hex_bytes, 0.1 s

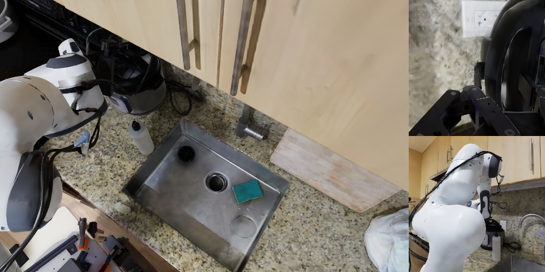R -294 706 690, 48 42 77, -24 91 -34, 50. Camera 1135, 0 89 45, 100 0 0

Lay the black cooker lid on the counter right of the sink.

8027F98268008008006E4
